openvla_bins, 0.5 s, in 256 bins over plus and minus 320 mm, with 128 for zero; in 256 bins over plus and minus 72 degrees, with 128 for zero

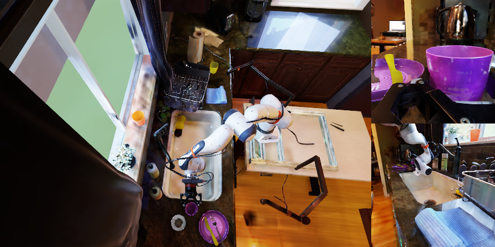R 36 546 1269, 1 85 -53, -100 2 0, 70. Camera 1428, 0 -47 -89

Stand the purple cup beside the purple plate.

128 128 128 128 128 128 87
